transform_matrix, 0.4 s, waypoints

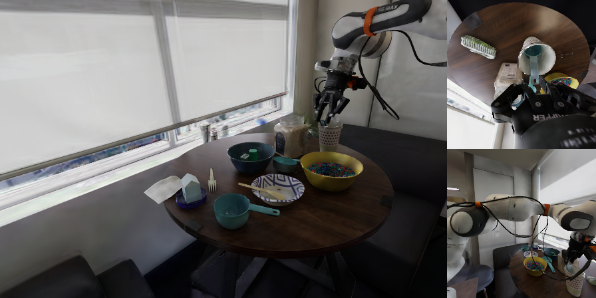R 649 -215 145, 10 36 -93, -97 25 -1, 39. Camera 296 627 406, 68 -62 -39, -70 -71 -7
matrix: -0.227 -0.968 0.104 0.649 -0.897 0.250 0.364 -0.215 -0.379 -0.011 -0.925 0.145; gripper: 0.039

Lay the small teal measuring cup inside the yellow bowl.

matrix: -0.227 -0.968 0.106 0.644 -0.901 0.250 0.355 -0.212 -0.370 -0.015 -0.929 0.142; gripper: 0.038
